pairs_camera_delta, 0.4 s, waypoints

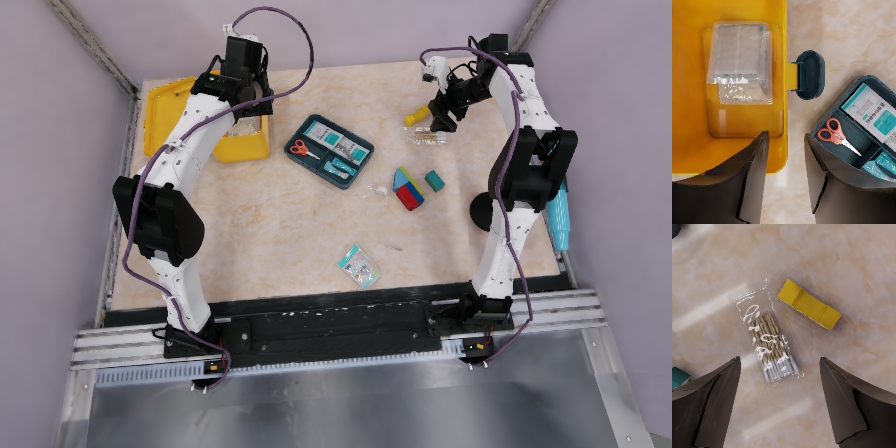R 269 -289 897, -56 -1 83, 39 -88 26, 76. L -191 -285 820, -8 -40 91, 99 -12 3, 32. Camera 840, -2 -34 -94

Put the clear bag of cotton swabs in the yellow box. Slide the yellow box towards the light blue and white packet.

R: position x=+2 y=+18 z=+29 rotation rx=-3.3 ry=-1.5 rz=-0.6 grip=+1 | L: grip=-1
